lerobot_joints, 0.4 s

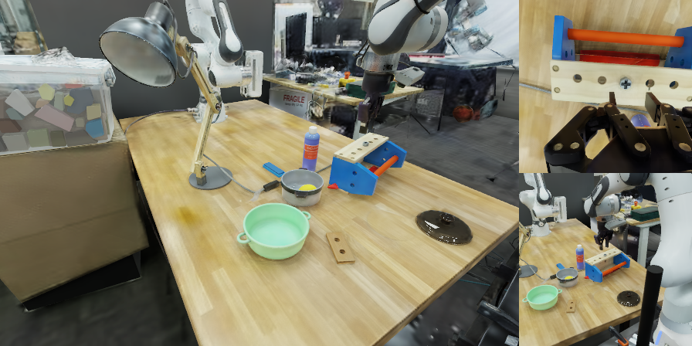R joints -6 26 -5 -107 4 133 -26, 627 -121 178, 0 0 -100, -20 98 0, 44. Camera 228 597 449, 69 -52 -50, -60 -80 0
{"j1.pos": -5.8, "j2.pos": 26.3, "j3.pos": -5.5, "j4.pos": -106.8, "j5.pos": 3.6, "j6.pos": 133.4, "j7.pos": -26.1, "grip.pos": 50}

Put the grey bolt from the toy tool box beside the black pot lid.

{"j1.pos": -6.0, "j2.pos": 27.7, "j3.pos": -5.4, "j4.pos": -109.2, "j5.pos": 4.0, "j6.pos": 137.1, "j7.pos": -26.5, "grip.pos": 50}
